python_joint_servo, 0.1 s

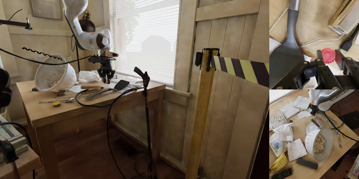R joints -20 42 23 -103 -25 141 7, 652 20 55, 1 1 -100, -18 98 0, 30. Camera -25 -707 283, 78 56 -28, 58 -81 0
arm.servo_j([-0.348, 0.734, 0.398, -1.798, -0.429, 2.467, 0.122])
arm.gripper.move(0.030)

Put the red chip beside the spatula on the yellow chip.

arm.servo_j([-0.458, 0.460, 0.439, -2.195, -0.380, 2.589, 0.166])
arm.gripper.move(0.015)
